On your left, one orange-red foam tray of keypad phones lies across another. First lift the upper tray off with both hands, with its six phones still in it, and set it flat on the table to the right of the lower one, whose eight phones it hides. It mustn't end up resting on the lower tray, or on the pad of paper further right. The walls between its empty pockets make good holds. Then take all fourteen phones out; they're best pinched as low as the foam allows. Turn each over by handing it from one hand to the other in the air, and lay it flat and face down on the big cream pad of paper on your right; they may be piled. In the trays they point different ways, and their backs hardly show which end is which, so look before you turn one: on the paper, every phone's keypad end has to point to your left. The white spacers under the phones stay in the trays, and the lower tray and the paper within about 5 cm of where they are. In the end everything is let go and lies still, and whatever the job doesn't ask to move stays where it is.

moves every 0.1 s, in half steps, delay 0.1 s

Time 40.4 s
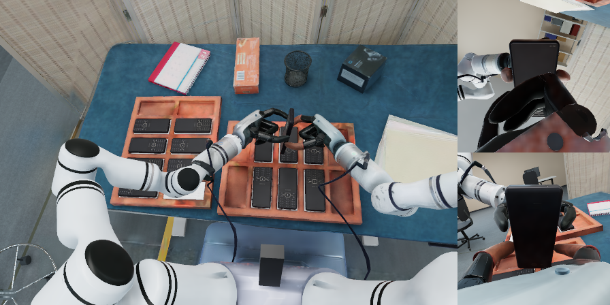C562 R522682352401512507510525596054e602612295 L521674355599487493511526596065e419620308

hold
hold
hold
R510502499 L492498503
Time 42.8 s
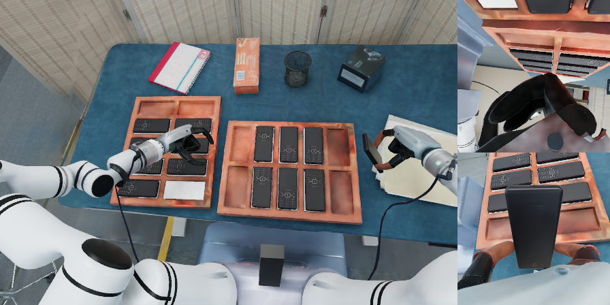C562 R585695340437577497512513598054e613589284 L463688345583548471524517596066e395595289

R571512487501498474490 L436518486510502521500
R569512487502498476490 L438516486508500519500
R571512489502496476490 L438516486510502521500
R569512489502496476490 L438516486510500519500
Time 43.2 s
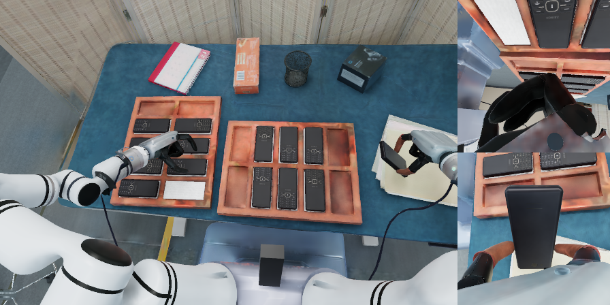C562 R599698337452588496512511599054e613588283 L449692342573563474524513596066e393592285

R571512487501496474490 L438516486510498519500
R569512487501498474490 L438516486508498519500
R569514487502498476490 L438516486508498519500
R567514487502498476490 L438516486508496521500
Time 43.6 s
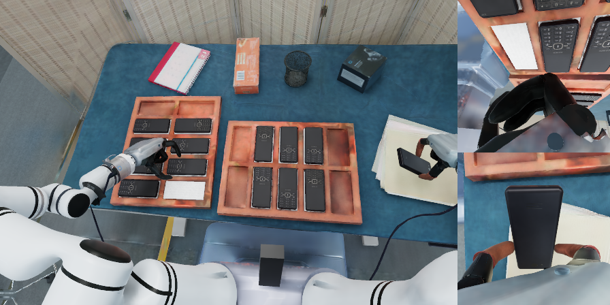C562 R614700335470595496511507599054e614590282 L437696339563575478522510597066e391592281

R569514485501496474490 L438516486508494519500
R567512487502498476490 L440516486508494517500
R569514487502498476490 L438518486508496519500
R569514487502496476490 L438518486508494519500
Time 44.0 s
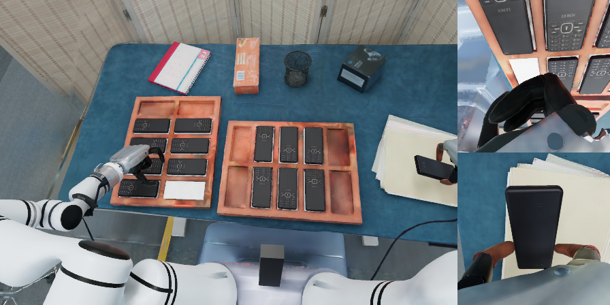C562 R628703332488599497509505599054e615594281 L424699336551585485518507598066e389592276

R569514485500496476490 L438518486508492521500
R567516485499498474490 L440518484508492519500
R565518488501498474490 L442520486508492517500
R537512492503498488490e507524485 L465512491503496512500
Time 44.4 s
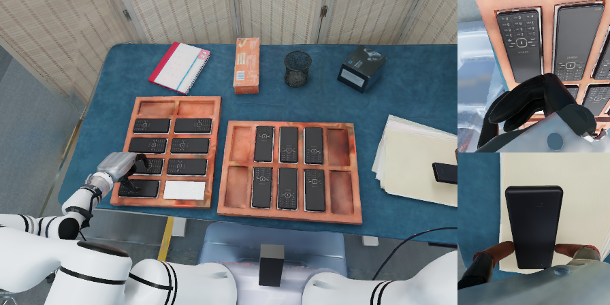C562 R642706330507600496507503600054e616600279 L411703334538592492513503599066e388595273

R533514493501498488490 L473514493503494510500
R538520494500498482490 L467518493505494514500
R530520495501498486490 L471516491503494512500
R518522496501498488490 L479516494503494510500
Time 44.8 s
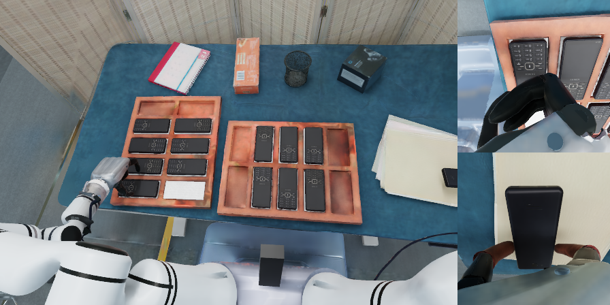C562 R648710328517599497506502600054e616606278 L405706332530595495509502600066e388599271

R516522496503498486490 L484518498503494510500
R508522497501500490490 L488518497503494508500
R508514497501500494490 L492512499503496506500
R504510502 L496512498
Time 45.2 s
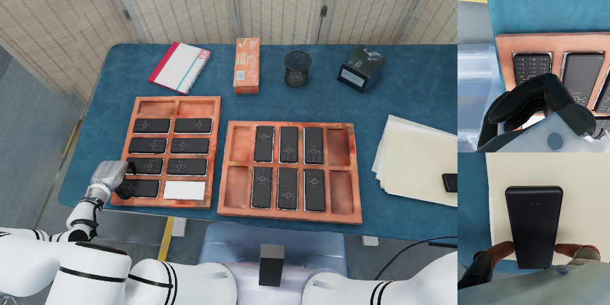C562 R650714328524597497505501600054e616612277 L402710332524597498506500600066e388603270

R502512502 L498512498
R500514502500500498490 L498514498
R502512500 L498512500500500502500
R502510500 L500508500
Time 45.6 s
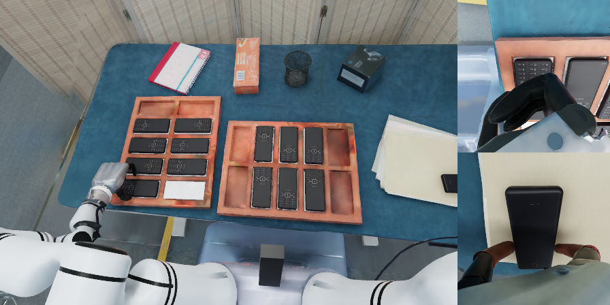C562 R650716328526597498505501600054e615615277 L402712331523597498506501600066e388606270

R502508500 L500508500
R500504500 L500504500
hold
hold
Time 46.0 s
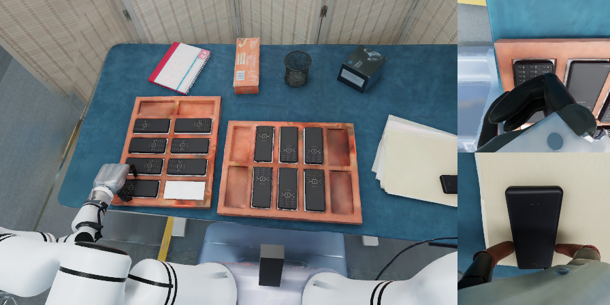C562 R651717328526597498505501600054e615616277 L402713331523597498505501600066e388607270

hold
R502500500500500498526 L500510500
R502500500500500498526 L498518500500498500500
R500500500500500500511 L500516500500498500494
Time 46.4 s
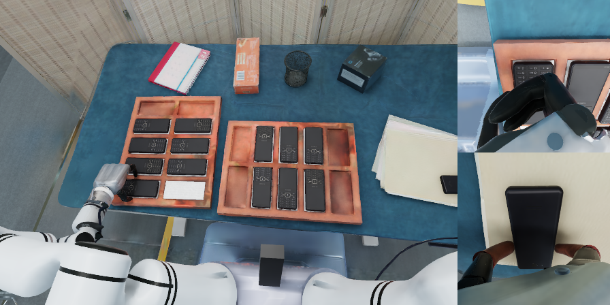C562 R651717328527596498505501600064e615616277 L402715331523597498505500600066e388608270

R500500500500500500505 L500508500500498500494
R500490500 L498502500500500500467
R500480500 L498502500500500500469
R484464504501498506500 L498500500500500500485
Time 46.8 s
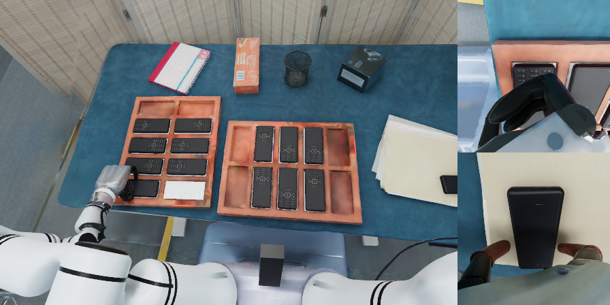C562 R651716327526596497505501600065e615613277 L402716331523597499505500600054e389609270

R468454503499498512500 L500500500500500500485
R452458505496496518500 L500492500500500500485
R442466504492494525500 L500484500
R436474502490494525500 L506466501506506503490
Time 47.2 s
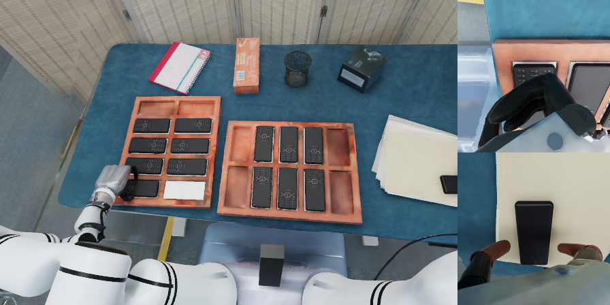C562 R641708328512599496503504600065e616603279 L402715331524597498505501600054e388608269

R438478502490494525500 L512454501511512505490
R432480503490492523500 L530454499515516505490
R436480500490492517500 L540460498517518504490
R434482500492494517500 L548464497515518505490
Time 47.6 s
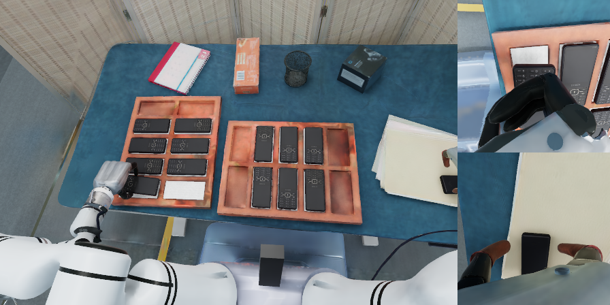C562 R627704329495599490497510599065e615593281 L408706331520598505516492598054e388605267

R434482500492496517500 L550468499517518504490
R432480503492494517500 L554472499516520502490
R432480505492494517500 L554474497516520502490
R434480504491494515500 L556474499516520502490
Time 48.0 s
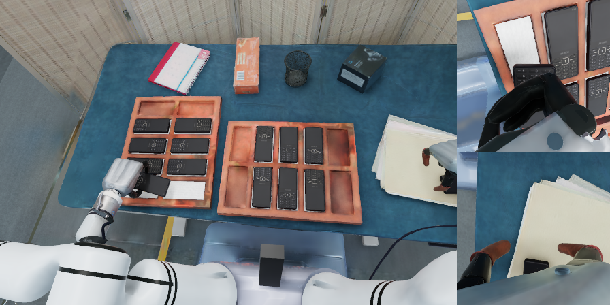C562 R613700329483597483492516599065e613586283 L418700331518597513530482594054e388607266

R432480503491494515500 L556474499516520502490
R432480503492494517500 L556474499516520502490
R432482503490494517500 L556474499516520502490
R434482502489492515500 L556474497516520502490
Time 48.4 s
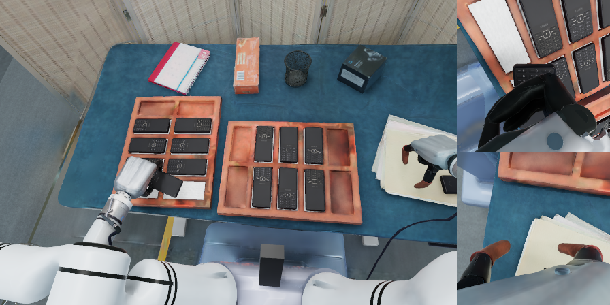C562 R599696330471593476487521597065e610580284 L429695331518596522544472586054e388610265

R434480504491492515500 L556474497516520502490
R434480502491494515500 L556474499516520500490
R432482503489494515500 L556474501516520500490
R434482502489492515500 L554474501516520502490
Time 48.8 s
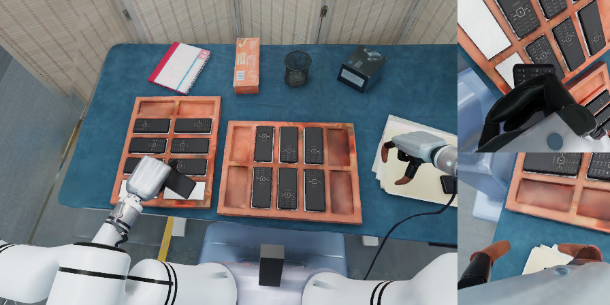C562 R585693330461587469481526595065e607576286 L441690330521593530556464575054e389613266

R434482504489492513500 L556474499516520500490
R434482504489494513500 L558472498518520500490
R434480504491494513500 L556472499518520500490
R436482500488492517500 L556474499520526500490
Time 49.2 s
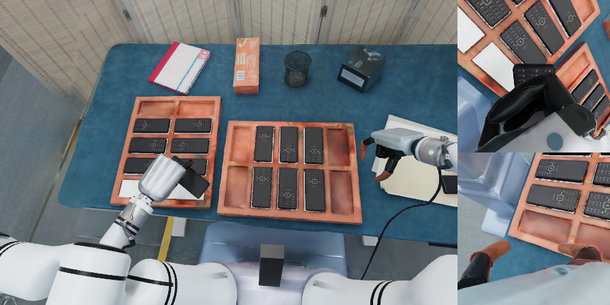C562 R571689331453579461474530592066e603574289 L452685329525589537566456561054e390616268

R434482500484490522500 L554474499522530502490
R438484504486488519500 L556474499524530502490
R436484504486488519500 L558472498524530502490
R436486504486490519500 L558472498524532502490
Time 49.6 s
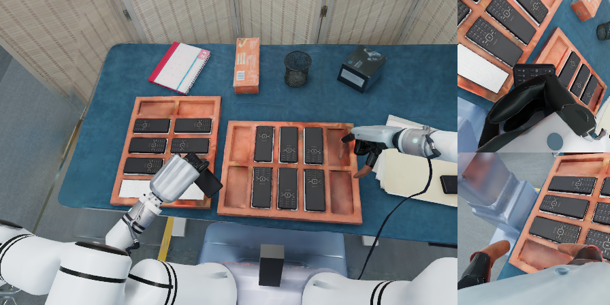C562 R556684332442563449465536586066e599575293 L463680329532583545577450538054e392618273

R436486504484490520500 L556472499526532499490
R436484502484490520500 L556472499526530499490
R436484502484490520500 L558472498526530499490
R434484502482492522500 L558470498526530499490
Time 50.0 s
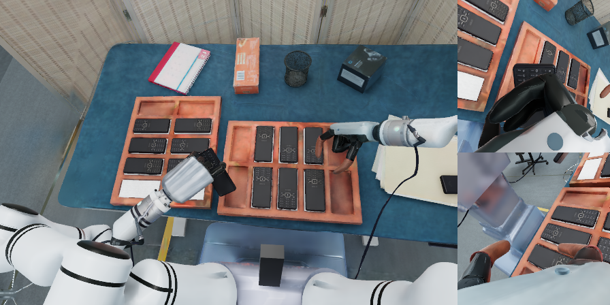C562 R542680332435546439455541579066e592579300 L475675329542575552583446511054e396621281

R436486500484492520500 L556472499526530497490
R436486500484492520500 L556472499526532497490
R434484500482492522500 L558472498526532499490
R434484498482492522500 L558470498526530499490
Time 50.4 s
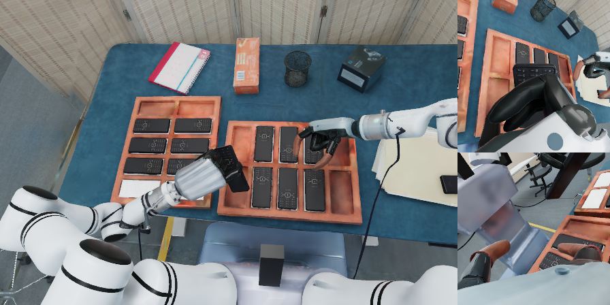C562 R529677333432526432445543572066e585585306 L486670328554565554583447482054e401622289

R433484496482492520500 L558470498526530497490
R462492498491494511500 L534482499514518499490
R467494493493496511500 L530484499514516499490
R463490494487498513500 L534484499518520498490
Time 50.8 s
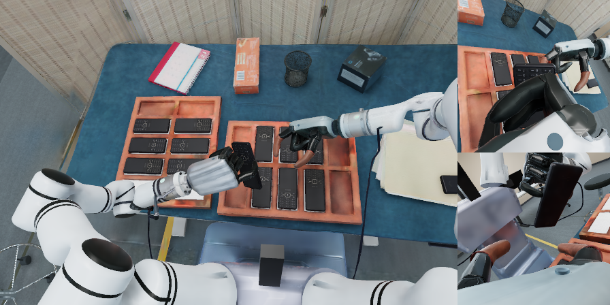C562 R519674332432512428438543566066e581592309 L494666328562558553578450463054e407623297

R465492491487496513500 L532484501516518498490
R473494491491496511500 L526488499514516499490
R477494488491498511500 L524490502514516499490
R481494488491498509500 L522490502512514497490
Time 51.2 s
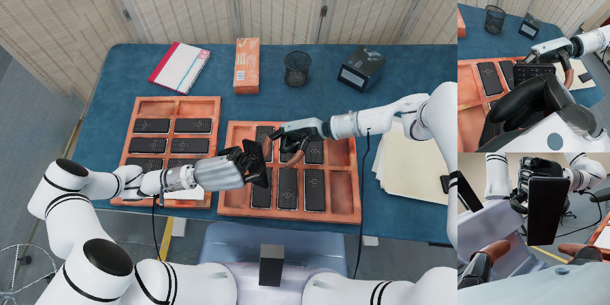C562 R512672330433499426433543561066e578597310 L500664328569552551573455448054e412624301

R485496491495500507500 L516490500508510497490
R489496493 L512494501504506500490
R489496493498500502500 L512496503
R489496493 L513498505504502498490
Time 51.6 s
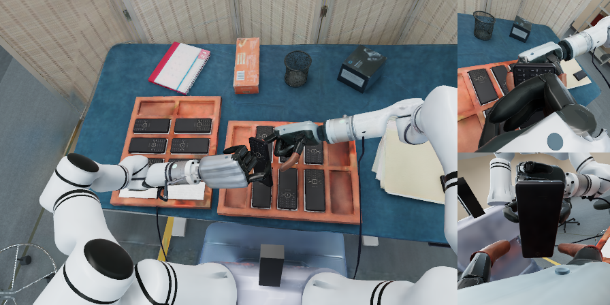C562 R510671328433494426431542559066e578598310 L503663329571550549570457443054e415625303

R489496493498500502500 L511498505
R493496495498500500490 L508498503
R494498497500500500490 L507498505
R496500496500500500468 L504498504
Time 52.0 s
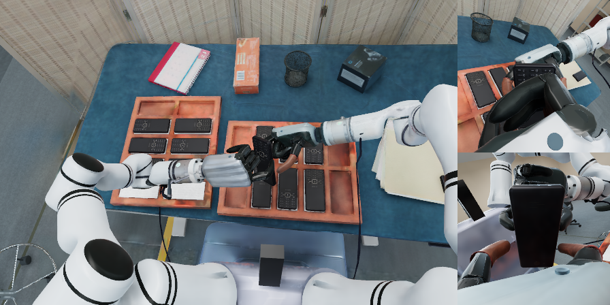C562 R508671327433493426431542559065e577598310 L504664330572549549569457442054e417626304

R498500500500500500472 L502496502
R500500500500500500484
R500500500500500500484
R502500500500500500484
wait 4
L500500500500500500524
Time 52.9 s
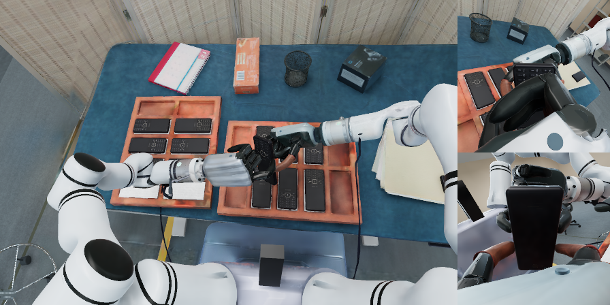C562 R508670327433493426431542559055e577597310 L505663329572548549569456442054e417626304

L500500500500500500524
L500500500500500500512
L500500500500502502505
L500500500
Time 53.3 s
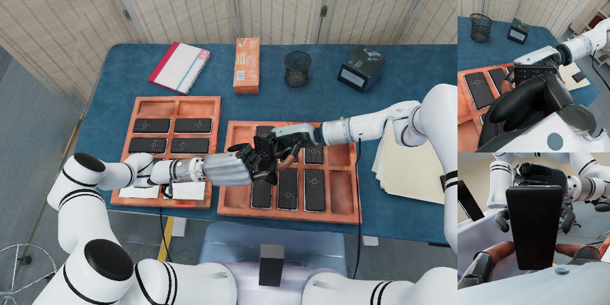C562 R508671327433493426431542559055e577597310 L505663330572548549569456442065e417626304

L500502498
hold
R507504505 L495500494
R513506511 L491496491
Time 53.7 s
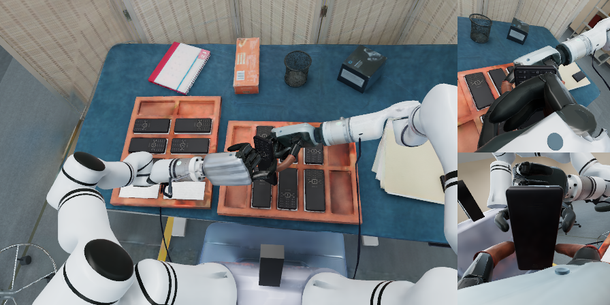C562 R508671327433493426431542559055e578598310 L505663330572549549569457442065e416625304

R536514515508500495490 L475498486494494501500
R552520515513500493490 L460502486490488501500
R566522514517504490490 L453514495486482501500
R567522510519504488490 L454522504484480502500
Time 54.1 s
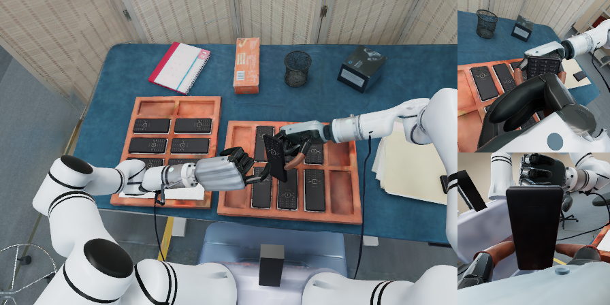C562 R517674330433503426433540562055e581598309 L498663327569552551573453449065e411624300

R567522508517506488490 L455524508482480502500
R567522508521508486490 L455526510480476500500
R569522505525510484490 L457528514476472500500
R567520506524510482490 L459530514474470501500
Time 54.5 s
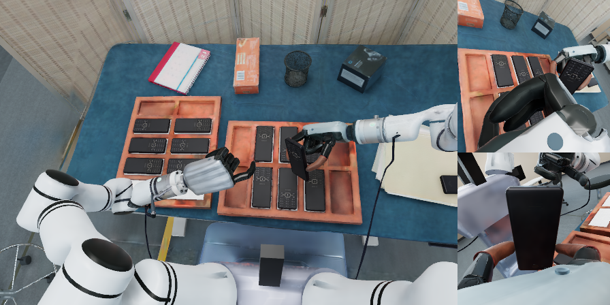C562 R532679331432522431439535571055e589594306 L489668329560560554580448470066e405624293

R567520506522512480490 L457530516474470503500
R565520506522514480490 L457532516474470503500
R567520506522514480490 L457530516476468500500
R565520504522514478490 L459530516476468500500
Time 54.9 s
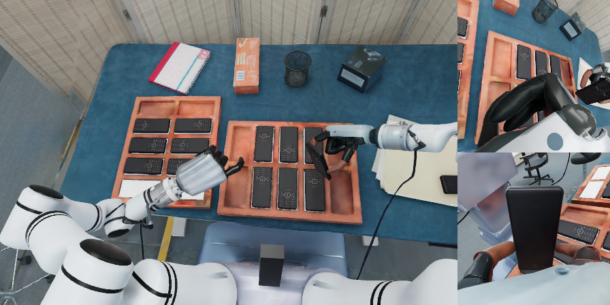C562 R546684332432545442450529581055e596588300 L481674333548570554583445497066e400624286

R565520506520514476490 L459532516476470500500
R565520504518516476490 L457532516476470500500
R567520504518516476490e540488458 L457530516476468500500
R564520502516516476490e538492458 L457528516476468500500
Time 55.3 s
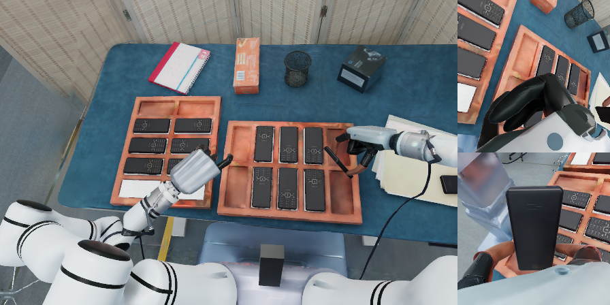C562 R560689333438566457462524589055e603584293 L473681336536579550581447525066e397624280

R565520504516516476490 L459530516474468499500
R562520502514516477490 L459530516476468498500
R562520502514516475490 L457530516476470498500
R562520502512514475490 L457530514476470498500
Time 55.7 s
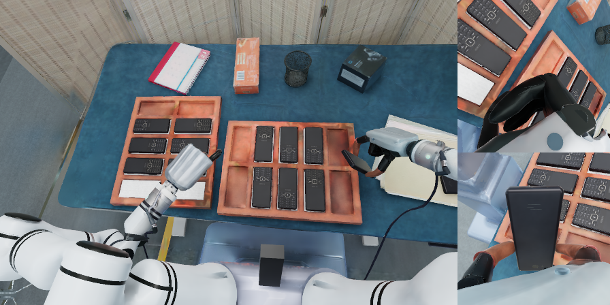C562 R574694335451582471475518595055e609583287 L465687339527587542572453551066e395624275

R560520502512514475490 L457530516476468498500
R563520504511514473490 L459530514476468496500
R560522500510514475490 L459530514476468496500
R560524500509512473490 L461530514476468496500
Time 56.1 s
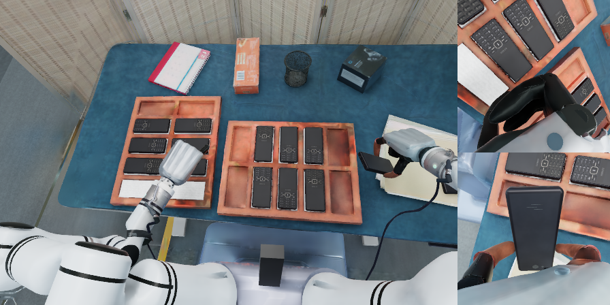C562 R588698336467593483486513598055e610586286 L456693343519593532557463573066e394624271

R562524500509512471490 L463530516475468494500
R560524502509510471490 L463530516475468494500
R560524502509510471490 L463530514477470494500
R560526502507510469490 L465532513477470492500
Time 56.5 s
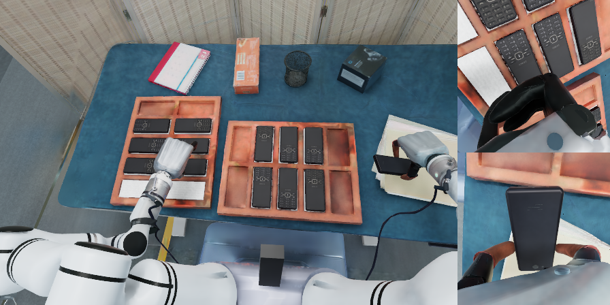C562 R602702336489599492496508600055e609592289 L447699346515597520537476589066e394625271

R562528502507508467490 L467534513475470492500
R532518503504504483490 L483520508485482495500
R524520502504504483490 L489518507487482495500
R534526503504504476490 L485522508483478496500
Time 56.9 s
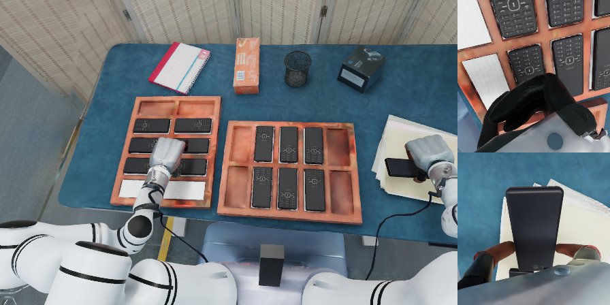C562 R612706337507600496501504600055e608601291 L442705347516598510522487597066e396626274

R524526500502504484490 L487518507485482495500
R516524500503504486490 L492518505487484495500
R514524503504502482490 L494518503489486495500
R506524499503502486490 L494516503491488495500
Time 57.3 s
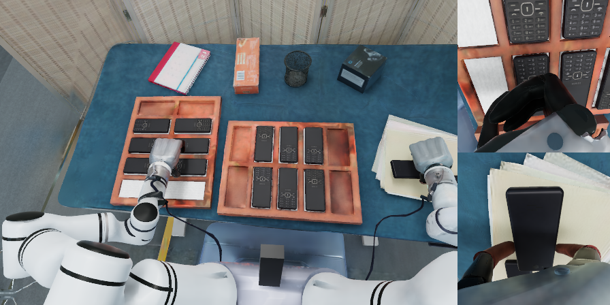C562 R616712337521598497504502600055e606609292 L440709348519598502509496600066e398628277

R502516500501502492490 L494510503494490499500
R502512502 L498508502496494498500
R500514502502500496490 L502510502
R500516500 L500510502498498500500
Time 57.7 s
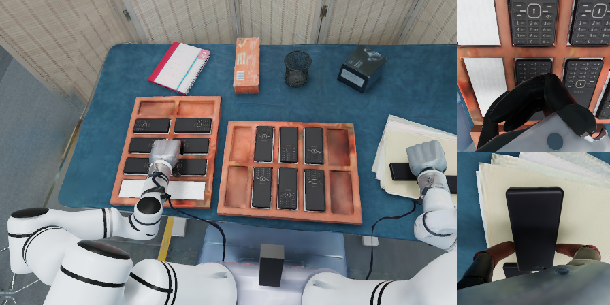C562 R617715337525597498504501600055e604614293 L439711349520598500504499600066e399629279

R498514500 L502508502498498500500
R500510500 L500508500
R500510500 L498506500
R498508498
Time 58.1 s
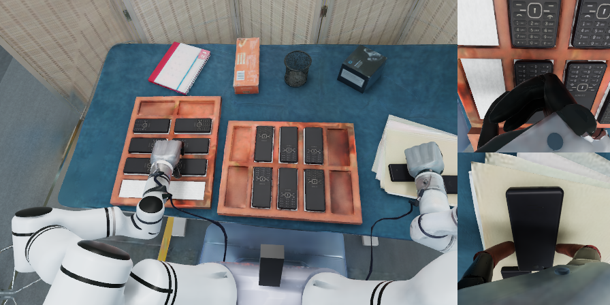C562 R617717337526597498504500600055e603617292 L439713349520598499503500600066e400629280

hold
hold
hold
R500500500500500498525 L500512500
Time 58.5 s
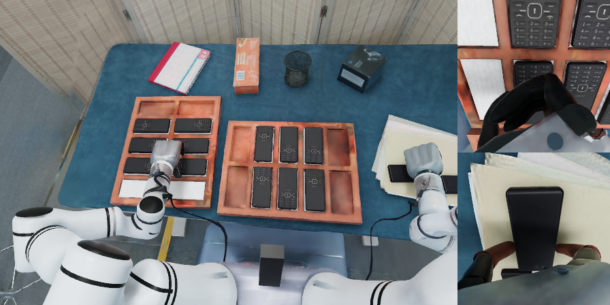C562 R617718337526597498504501600055e603618292 L439713349520598499503500600066e400630280

R500500500500500498525 L502522500498498500500
R500500500500500500515 L502518498498498500494
R500500502500500500505 L502508500500500498494
R500490500 L500502500500500500467
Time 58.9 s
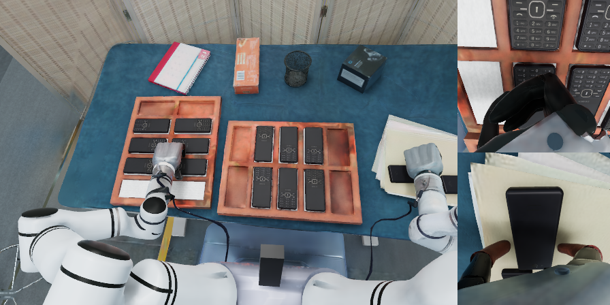C562 R617718337526596498505501600065e603617292 L440716349520598499502500600066e401631280

R498482500 L498502500500500500469
R488466501499502506500 L498500500500500500485
R476454500497506512500 L498500500500500500485
R458456500496508518500 L500494500500500500485
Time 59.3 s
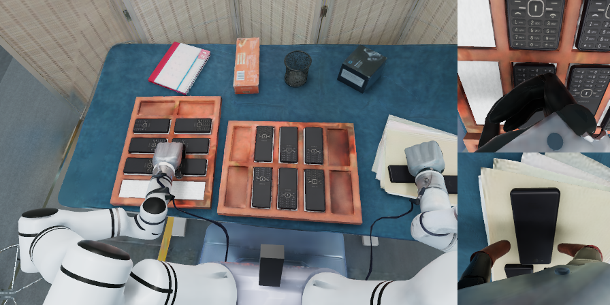C562 R614711337522597497506502600065e604611293 L440716349520598499503500600054e401631280

R446464499494508525500 L500486500
R440472498495506529500 L504468500506506503490
R441474498495504529500 L506456499511510505490
R439476496493504529500 L516454494517520506490
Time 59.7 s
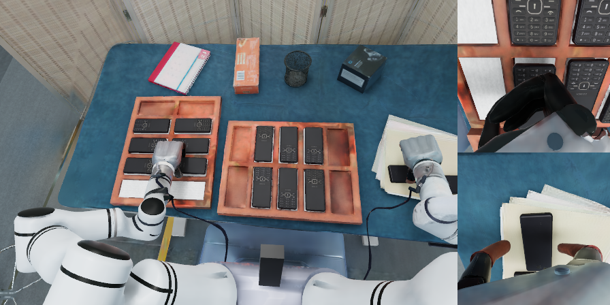C562 R603705336502600492510507599065e605600294 L441711348519598501507497600054e399630278

R440476498493502531500 L523456492523526508490
R440476498493500531500 L531460489525528506490
R441476498491498529500 L535464487525530506490
R438476498491496529500 L537466486523532508490
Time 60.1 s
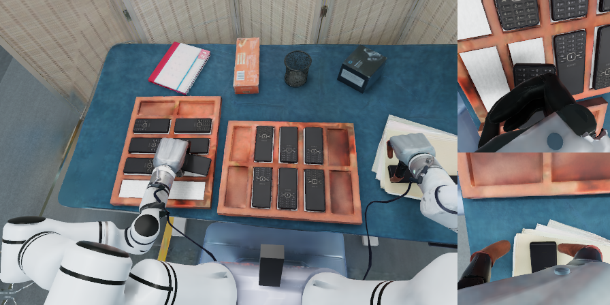C562 R590701336480597487509515598065e606590293 L447702346516598515526481595054e397628274

R438476498491496527500 L539468486523530508490
R439478496491496527500 L539470486525530506490
R440476498491494529500e514476477 L539470486524530504490
R441478496491492527500 L539468486525532506490
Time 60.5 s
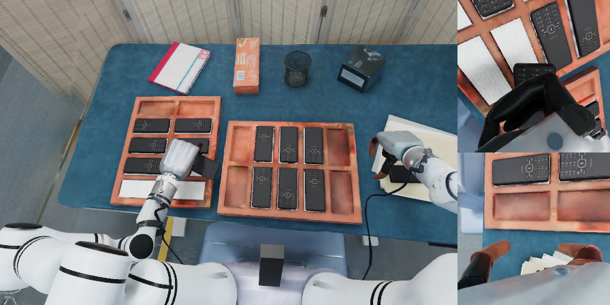C562 R577696336460589480502523597065e607584290 L456696343517595527547468582054e396627272

R443478497491492527500 L539468488525532506490
R441478498489492527500 L541468488524532504490
R443478497488492525500 L541466488526530503490
R443478497488490525500 L541466488526530503490
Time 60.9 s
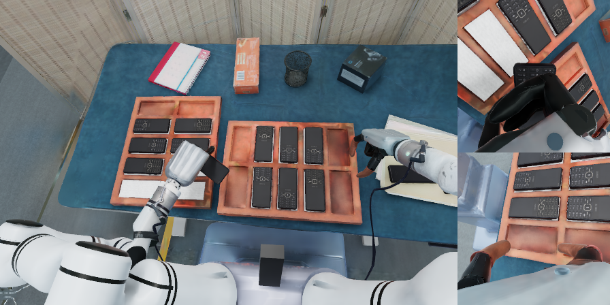C562 R564691335444578471492530595065e610582285 L464690341522590539565457563054e396626274

R443478497488490525500 L543468486524532502490
R443478497488490525500 L545468486526532501490
R439480496486488525500 L543468488526532501490
R441480496486488525500 L543466486524532502490
